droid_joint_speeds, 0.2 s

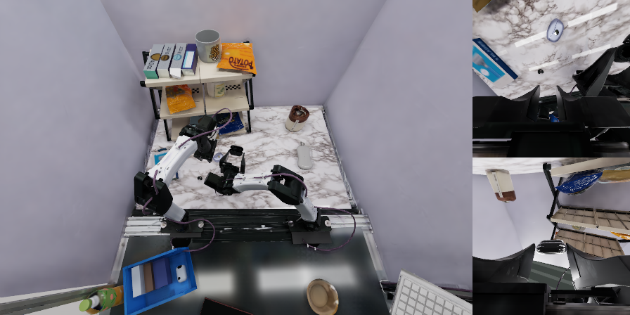R joints 71 123 81 -25 78 -114, 304 46 164, 95 -25 -20, 25 97 -1, 69. L joints -25 88 80 -65 -4 -10, 277 185 176, 30 -5 -95, -26 -97 -3, 32. Camera -166 47 964, 49 0 -87, -1 -100 0

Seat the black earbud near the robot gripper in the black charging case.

[0.00, 0.00, 0.00, -0.01, 0.00, 0.00, 0.74, -0.43, -0.21, 0.17, 0.18, -0.38, -0.29, 0.69]
